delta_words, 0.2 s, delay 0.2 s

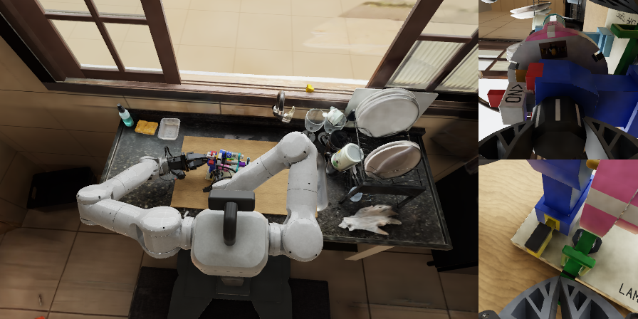R -85 1158 489, -18 81 55, 95 0 32, 0. L -145 1095 583, 98 2 21, -1 100 -6, 40. Camera 1209, 1 88 47, 100 -1 0

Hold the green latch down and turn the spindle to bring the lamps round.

R right 1 down 2 near 1 tipaway 0 L up 1 away 2 tipaway 0 open 14
